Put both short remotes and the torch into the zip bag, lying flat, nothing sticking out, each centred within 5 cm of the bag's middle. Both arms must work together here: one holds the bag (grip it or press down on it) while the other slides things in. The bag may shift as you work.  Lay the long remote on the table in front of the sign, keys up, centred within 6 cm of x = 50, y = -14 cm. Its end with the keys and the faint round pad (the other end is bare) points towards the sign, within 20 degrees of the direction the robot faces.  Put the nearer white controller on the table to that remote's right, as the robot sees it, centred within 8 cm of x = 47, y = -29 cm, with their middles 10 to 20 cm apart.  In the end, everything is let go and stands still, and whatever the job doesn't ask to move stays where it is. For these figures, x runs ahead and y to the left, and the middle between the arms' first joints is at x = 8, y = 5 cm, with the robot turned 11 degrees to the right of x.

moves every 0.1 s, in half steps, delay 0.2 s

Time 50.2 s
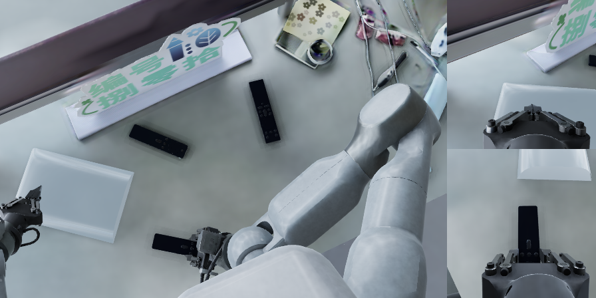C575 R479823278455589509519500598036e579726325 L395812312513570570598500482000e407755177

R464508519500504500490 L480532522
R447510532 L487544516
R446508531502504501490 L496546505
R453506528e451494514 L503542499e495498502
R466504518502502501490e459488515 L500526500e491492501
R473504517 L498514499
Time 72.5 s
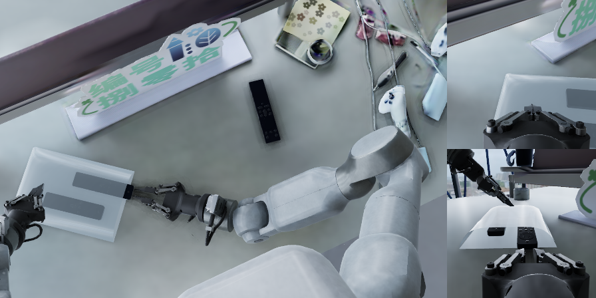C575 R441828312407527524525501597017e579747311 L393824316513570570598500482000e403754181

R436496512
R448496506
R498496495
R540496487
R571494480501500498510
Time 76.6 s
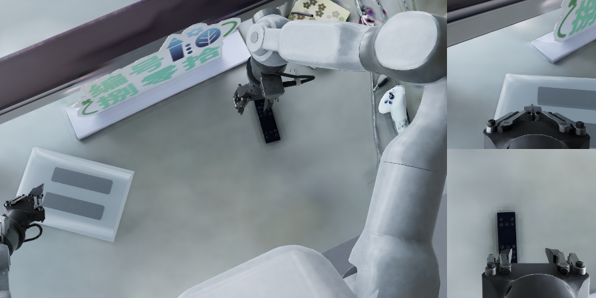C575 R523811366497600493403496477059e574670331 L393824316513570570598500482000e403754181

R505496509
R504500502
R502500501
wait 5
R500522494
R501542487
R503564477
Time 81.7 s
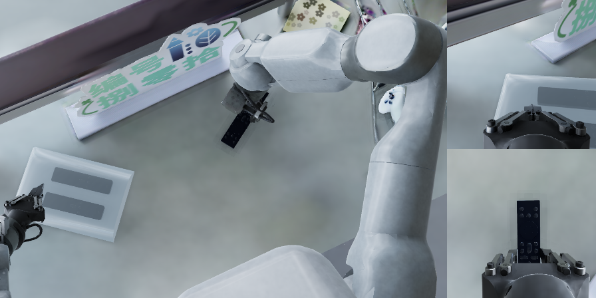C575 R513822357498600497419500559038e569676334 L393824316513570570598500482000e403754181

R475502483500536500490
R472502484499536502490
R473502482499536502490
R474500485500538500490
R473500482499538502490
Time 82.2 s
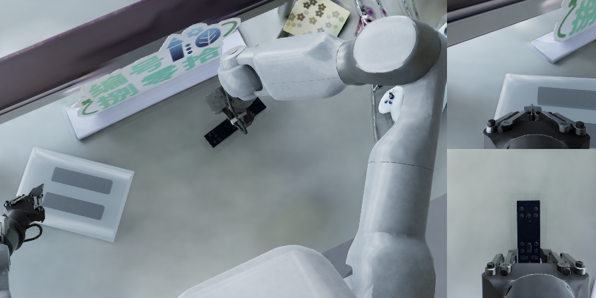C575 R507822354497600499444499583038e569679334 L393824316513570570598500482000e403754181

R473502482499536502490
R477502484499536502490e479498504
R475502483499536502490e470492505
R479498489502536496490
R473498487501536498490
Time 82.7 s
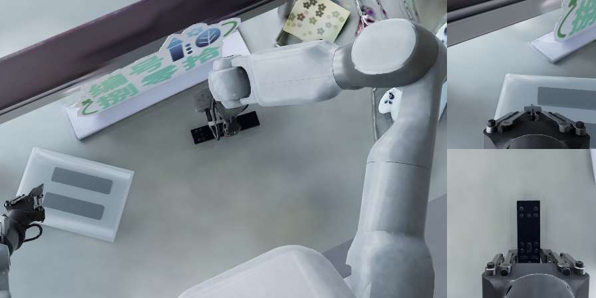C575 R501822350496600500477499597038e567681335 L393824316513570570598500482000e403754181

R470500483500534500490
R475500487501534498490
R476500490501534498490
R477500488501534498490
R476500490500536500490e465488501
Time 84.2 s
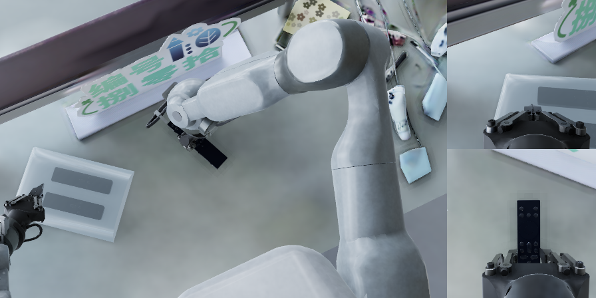C575 R484824342498600503571499570038e544677335 L393824316513570570598500482000e403754181

R497528497500498500523
R500512496500498500523e504516502
R499502497500500500520e506508502
R499502497498500499506
R502502496
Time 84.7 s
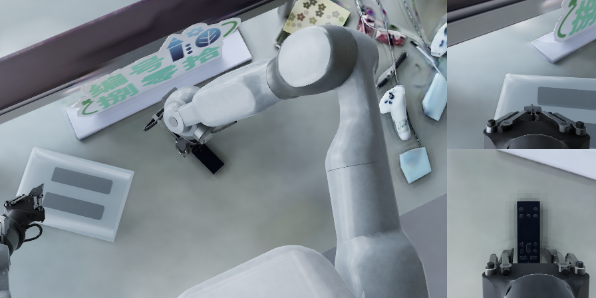C575 R483829341498600504572499569059e542681335 L393824316513570570598500482000e403754181

hold
hold
R499478497
R499454497
R498428504
R500420506
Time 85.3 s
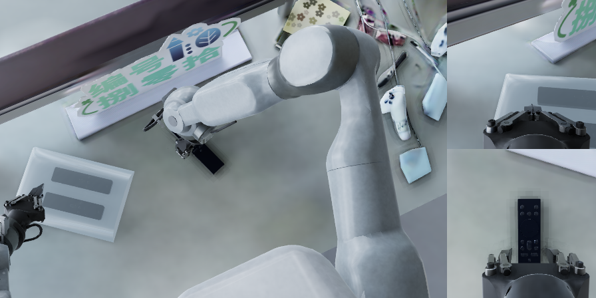C575 R483826340498600502572500569059e544680335 L393824316513570570598500482000e403754181

R498448506e527470498
R498478506e517492501
hold
hold
hold
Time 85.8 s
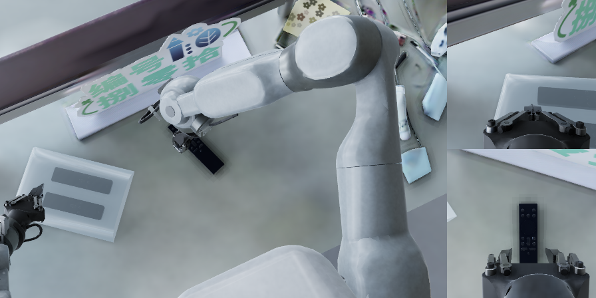C575 R483815340498600503572500569059e548673334 L393824316513570570598500482000e403754181

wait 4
R504500502e506502500
R510502506501502503500e519504501
R520502515500506506500e538508503
R532504522499508508500e559512503
R546504530499510508500e578518500
R557504530500514511500e595522496
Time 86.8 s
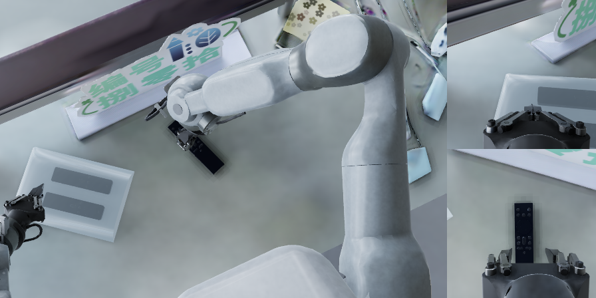C575 R486816343495600503574502568059e556675334 L393824316513570570598500482000e403754181

R568504535501516513500e610526490
R580504536501518513500e623528480
R592506539501520513500e633532467
R601504538503522514500e641534453
R613504535505524515500e644534437
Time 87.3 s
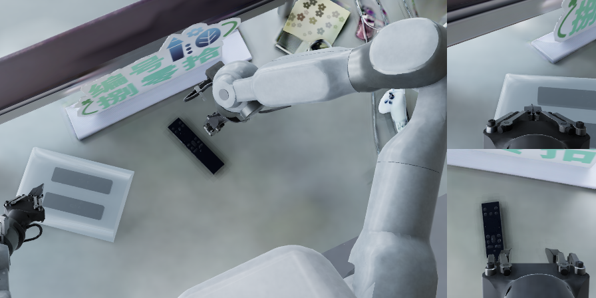C575 R503817352485599506580508559059e581681330 L393824316513570570598500482000e403754181

R624502530506524516500e644532420
R634502526510526513500e640530405
R641498520511528511500e633530389
R646496509511526509500e622526375
R653494503512526507500e611522364
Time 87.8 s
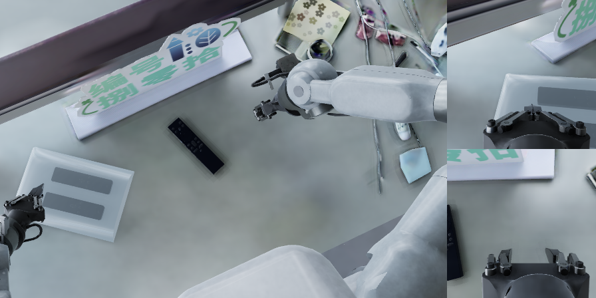C575 R532817361477596518588513545059e613688311 L393824316513570570598500482000e403754181

R656492494513528505500e595518356
R657488488514528504500e581514349
R658488475513526499500e564508349
R647482471514524497500e548506351
R638478467514522497500e534502356
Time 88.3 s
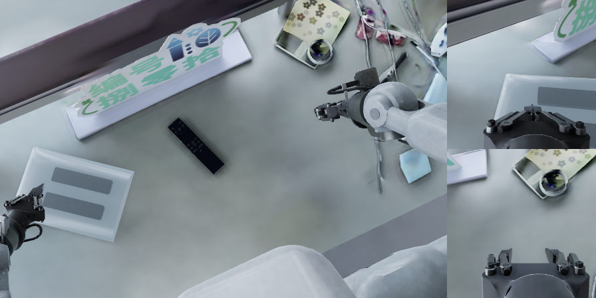C575 R569814360480592534595511528059e635692278 L393824316513570570598500482000e403754181

R631478462513522495500e522500364
R619480459511520494500e511498376
R602480458509518495500e502496392
R588482461507516494500e498494408
R570484467507512494500e494496426
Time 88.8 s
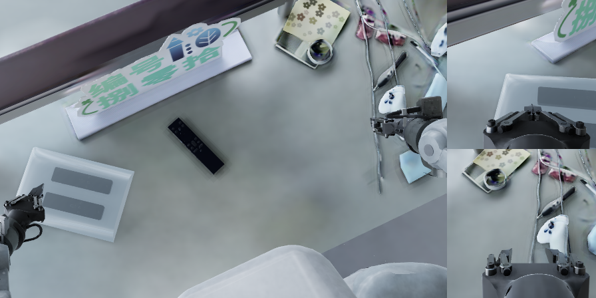C575 R599809352491588546599503514059e641692249 L393824316513570570598500482000e403754181

R549488475506508496500e495496446
R529492484e496498468
R511496494e499500487
hold
hold
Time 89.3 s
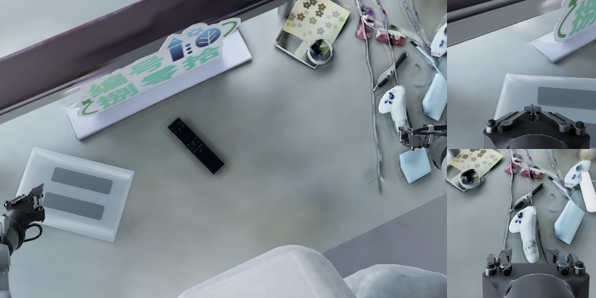C575 R610806347496586550600500508059e641692236 L393824316513570570598500482000e403754181

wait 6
R500524520500494500500
R501546539500486500500
R498536530498490499500
R497538529498492499500e503492566
R493552536500490500500e501494581
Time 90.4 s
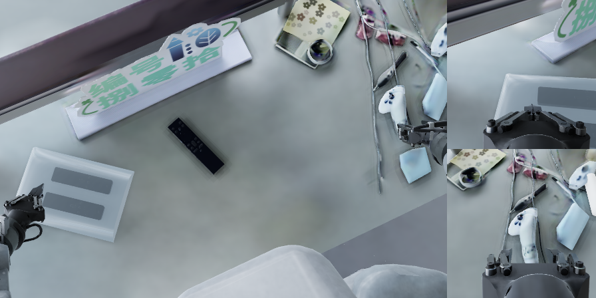C575 R611812351494586550599500513059e641692243 L393824316513570570598500482000e403754181

R499548523496490498500
R496546516496494498500
R494548519
R493550512
R494544508
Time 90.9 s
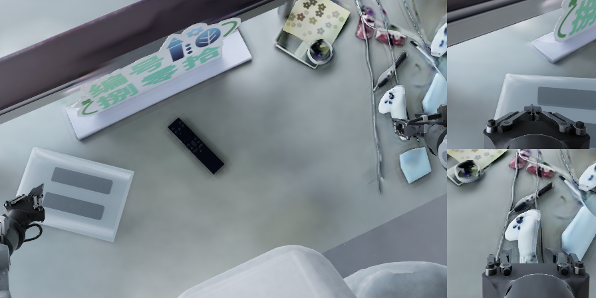C575 R611823358491586549598500518059e641692256 L393824316513570570598500482000e403754181

R497526503500500500460
R497510501500500500460
R498502499500500500460
R498500499500500500464
R498500499500500500464
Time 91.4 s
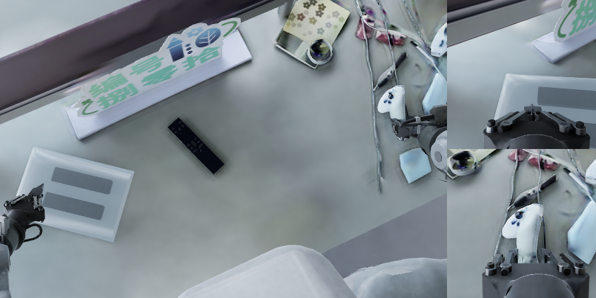C575 R610828359491586549598500518037e640693263 L393824316513570570598500482000e403754181

R498500499500500500464
R498480499
R498458499
R500436504
R505428504
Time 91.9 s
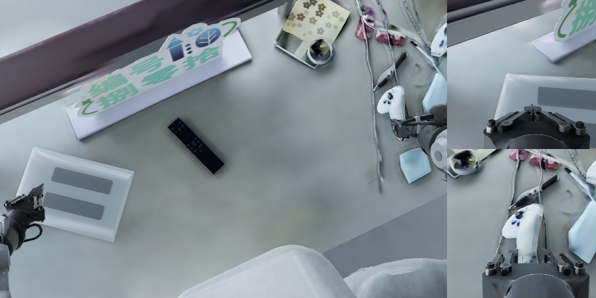C575 R609825358491587548598500519037e641693261 L393824316513570570598500482000e403754181

R505452504
R505480504
R503496499
hold
hold
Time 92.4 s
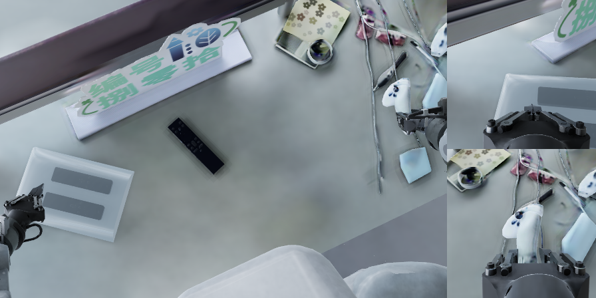C575 R610816359491587549598500518037e641692254 L393824316513570570598500482000e403754181

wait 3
R470500498500496500490
R441500497500492500490
R438500498500490500490
R435500501499490502490
R430500501500490500490
R418500500500490500490
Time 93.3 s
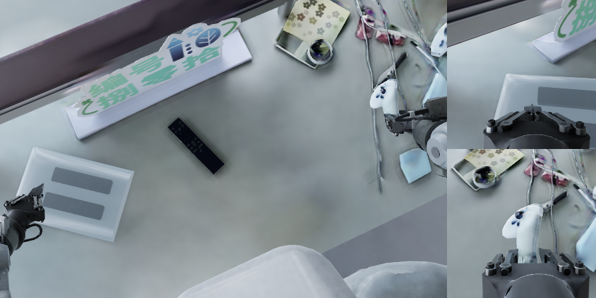C575 R600816358489587548597499523037e641692256 L393824316513570570598500482000e403754181

R444500500501492503490
R444500500501492503490
R437500500500492500490
R416498499499488502490
R444498500500492500490
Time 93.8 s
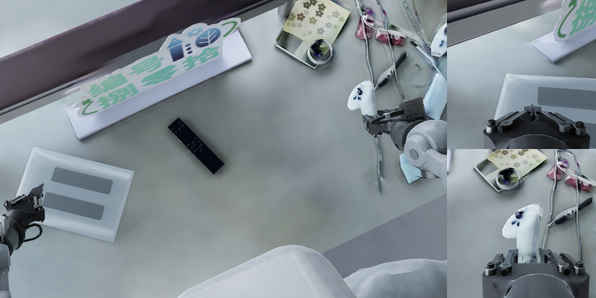C575 R585816357486587548596500530037e640693263 L393824316513570570598500482000e403754181

R446500499500492500490
R435500499500492500490
R418498498500488500490
R444498500500492500490
R444500498499492502490
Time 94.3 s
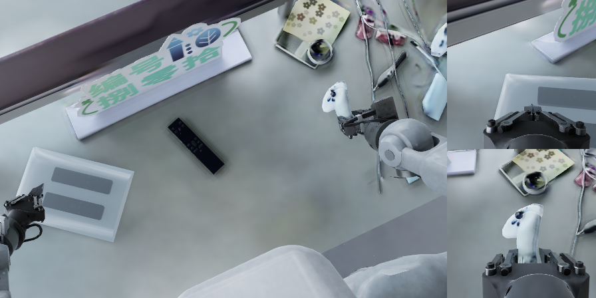C575 R570816357483587547593499536037e638693273 L393824316513570570598500482000e403754181

R435500499500492500490
R418498498500488500490
R442498498502490501490
R446500499502492501490
R438502498500492500490
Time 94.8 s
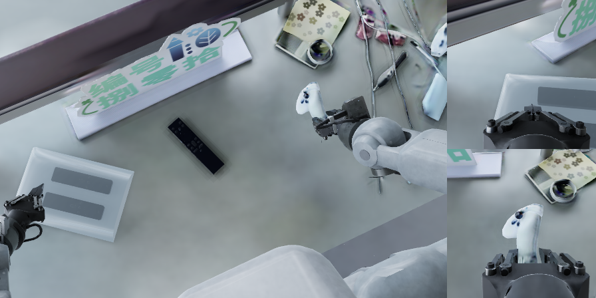C575 R555815357479586546590500543037e633692286 L393824316513570570598500482000e403754181

R418502494497488501490
R446502495498490499490
R447500497500490500490
R438500498500492500490
R421500497500490500490
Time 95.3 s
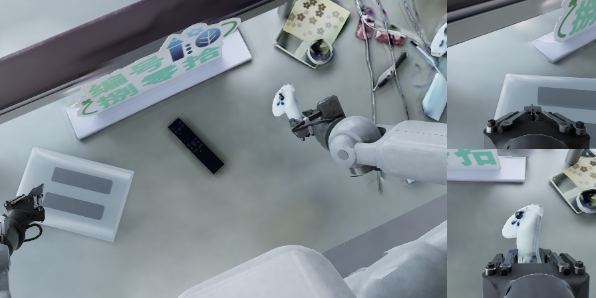C575 R542816356476587544587500548037e627691297 L393824316513570570598500482000e403754181

R445500496500492500490
R445504496500490500490
R438508498501490498490
R423506498500490500490
R438532498500492500490
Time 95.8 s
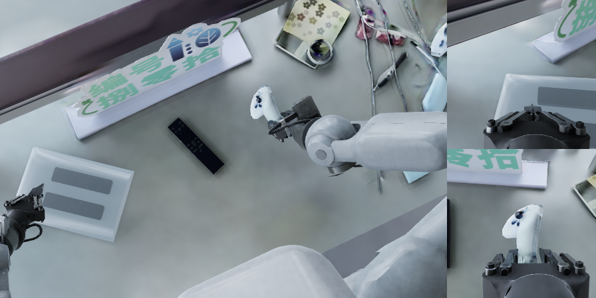C575 R528816355473587542584500554037e618692309 L393824316513570570598500482000e403754181

R457556499500492500490
R480550496
R493538497
R498536499
R501526498501500498524
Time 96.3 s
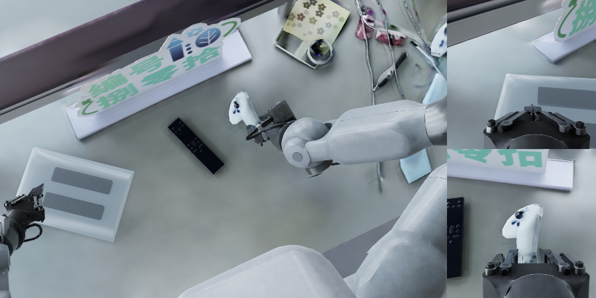C575 R518825355471587540581501558037e607695318 L393824316513570570598500482000e403754181

R501512498501500498524
R499502502500500500521
R500502500500500500506
hold
hold
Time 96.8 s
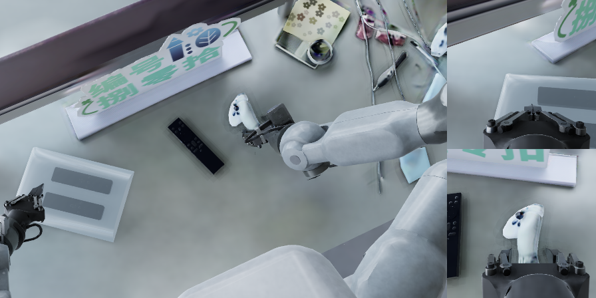C575 R518828355471587541581500558059e606696319 L393824316513570570598500482000e403754181

hold
R503482497
R508462492
R509436489
R512422488
R511420489
R509424493
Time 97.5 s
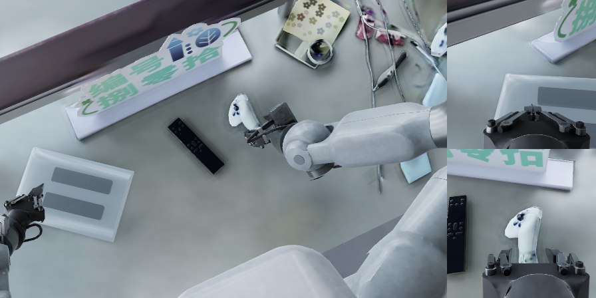C575 R520818352471587540581499559059e611693315 L392824316513570570598500482000e403754181

R505452498
R499480502
hold
hold
hold
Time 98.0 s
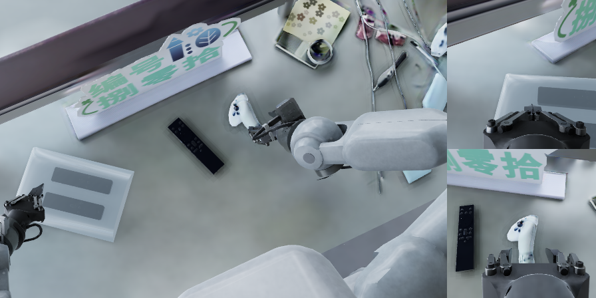C575 R521809351471587541581500558059e618691309 L392824316513570570598500482000e403754181

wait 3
R504498510502504501500e501502498
R517500533503518503500e503510497
R541506563507536505500e505520493
R570512586508552506500e509528489
R606520592508564506500e513534484
R644524591509576504500e516534478
R677528574509582499500e517534475
